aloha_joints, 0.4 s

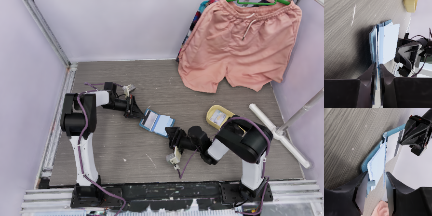R joints 45 112 24 62 -20 -100, 273 2 27, 36 84 -41, 17 38 91, 31. L joints -4 130 78 -30 67 -1, 362 122 33, -1 -92 -38, -14 -38 92, 5. Camera -94 29 904, 49 0 -87, -3 -100 -1
[-0.069, 2.264, 1.367, -0.529, 1.168, -0.015, 0.06, 0.780, 1.958, 0.420, 1.078, -0.344, -1.739, 0.34]

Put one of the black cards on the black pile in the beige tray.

[-0.065, 2.264, 1.367, -0.521, 1.168, -0.010, 0.00, 0.793, 1.963, 0.453, 1.046, -0.336, -1.734, 0.33]
